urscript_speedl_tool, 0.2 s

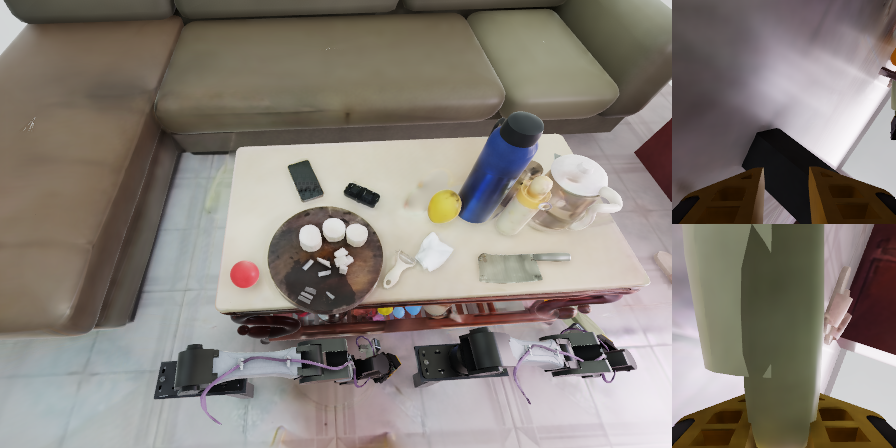R 904 1151 232, 70 51 50, 33 -85 40, 16. L 205 1219 167, 78 61 16, 49 -74 46, 19. Camera 1290, 0 85 53, 100 0 0

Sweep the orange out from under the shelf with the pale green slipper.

speedl(in_tool([-0.042, 0.003, -0.011, 0.00, -0.12, 0.00]), a=5) # right
rq_move(254) # right
speedl(in_tool([0.000, 0.000, 0.000, 0.00, 0.00, 0.00]), a=5) # left
rq_move(204) # left
